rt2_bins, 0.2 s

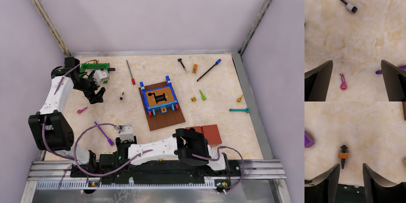R 95 123 66, 73 9 -67, 10 -99 -2, 37. L 342 276 154, 30 -50 -81, -88 -47 -3, 80. Camera -159 -17 945, 49 3 -87, 0 -100 -3

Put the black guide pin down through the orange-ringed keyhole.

0 121 134 125 130 120 125 147 127 128 128 128 128 128 18
